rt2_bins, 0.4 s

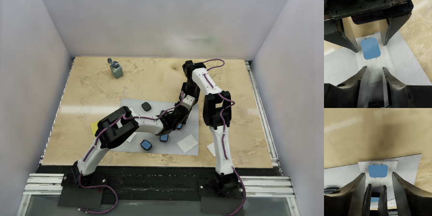R 428 -155 23, -1 0 -100, -22 -97 0, 48. L 374 -138 26, 79 -41 -45, -47 -89 0, 25. Camera -156 -34 966, 50 1 -86, 6 -100 2

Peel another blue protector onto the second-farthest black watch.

0 129 128 124 128 125 126 118 124 130 115 134 133 127 184
